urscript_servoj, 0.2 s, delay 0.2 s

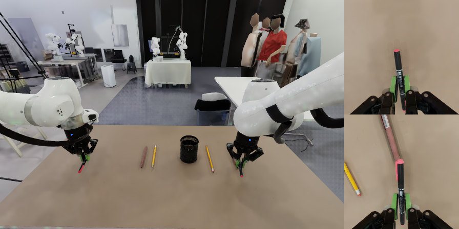R joints 14 0 1 -137 0 138 30, 475 -282 57, 0 0 -100, -24 -97 0, 10. L joints -6 1 1 -135 1 137 -11, 503 366 55, 1 0 -100, 12 -99 0, 10. Camera -9 -8 534, 89 1 -46, 1 -100 0
servoj([0.2402, -0.0081, 0.0201, -2.3938, 0.0007, 2.4022, 0.5294]) # right
rq_move(223) # right
servoj([-0.0993, 0.0134, 0.0184, -2.3585, 0.0122, 2.3960, -0.1999]) # left
rq_move(223) # left

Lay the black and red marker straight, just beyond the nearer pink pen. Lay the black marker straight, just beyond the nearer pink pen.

servoj([0.1358, 0.1420, -0.0660, -2.1984, 0.0118, 2.3541, 0.1522]) # right
rq_move(255) # right
servoj([-0.1905, 0.1971, -0.0556, -2.1106, 0.0310, 2.3275, -0.2847]) # left
rq_move(254) # left
